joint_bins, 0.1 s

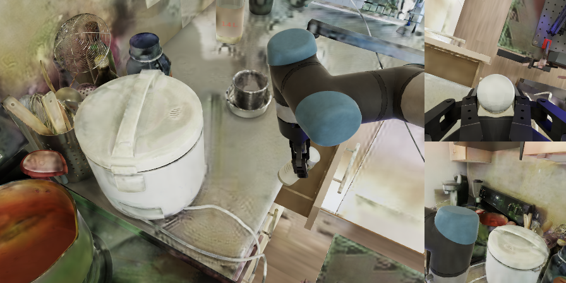R joints -229 -92 123 -115 -103 114, 320 -250 306, -23 -8 -97, -30 95 -1, 40. Camera 266 247 905, 32 -58 -75, -88 -48 0

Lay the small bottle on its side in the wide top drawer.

117 135 130 116 130 121 0
